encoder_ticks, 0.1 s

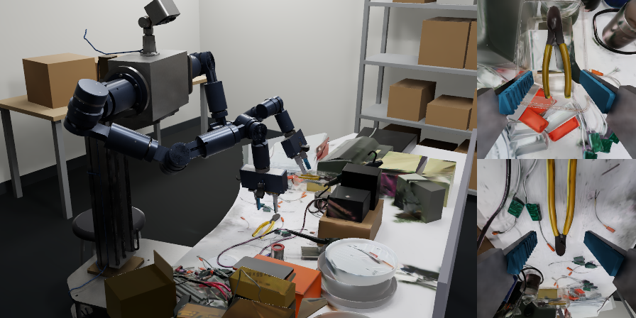R joints 152 -116 40 41 37 -88 -30, 470 -51 82, 7 19 -98, -99 14 -4, 60. L joints -104 -93 115 -108 7 96 -20, 516 359 87, 47 -3 -88, -5 -100 1, 59. Camera 950 -1678 884, -32 88 -34, 94 34 0
3780,729,2504,2514,2473,1045,1710,60,866,988,3353,814,2129,3143,1820,59

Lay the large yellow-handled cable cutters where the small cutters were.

3763,723,2500,2473,2471,1100,1696,61,832,968,3389,777,2119,3229,1833,58
